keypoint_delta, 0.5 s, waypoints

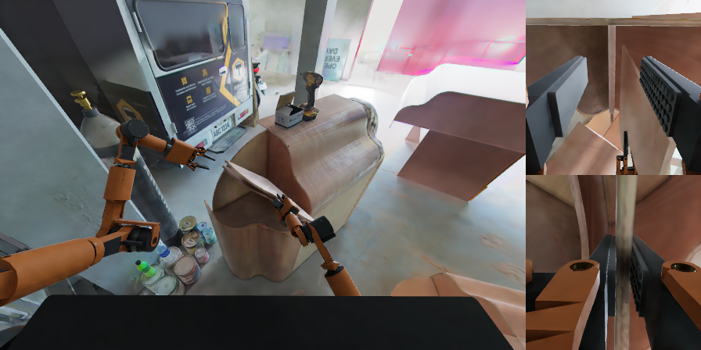R 75 642 540, -13 48 87, 59 -66 45, 8. L -240 513 634, 56 71 43, 56 -70 43, 41. Base. Camera 737, 1 68 74, 100 -1 0

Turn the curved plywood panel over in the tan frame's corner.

R516393468514510495513530484 L463457520497503499502497503
